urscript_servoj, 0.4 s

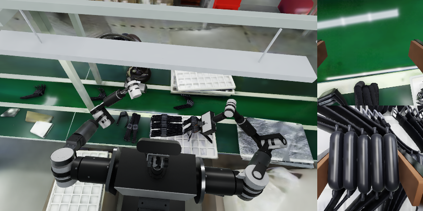R joints 164 -51 -140 -106 99 95 -25, 390 -255 106, 1 49 -87, 100 1 1, 48. L joints -149 -95 142 -95 -28 115 -55, 616 181 201, 42 -5 -91, -13 -99 -1, 74. Camera -176 0 1246, 55 2 -84, 8 -100 3
servoj([2.8693, -0.8910, -2.4484, -1.8472, 1.7261, 1.6516, -0.4381]) # right
rq_move(90) # right
servoj([-2.5932, -1.6627, 2.4827, -1.6502, -0.4866, 2.0107, -0.9678]) # left
rq_move(1) # left

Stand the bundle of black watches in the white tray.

servoj([2.8747, -0.8688, -2.4626, -1.8575, 1.7692, 1.6515, -0.4643]) # right
rq_move(128) # right
rq_move(0) # left
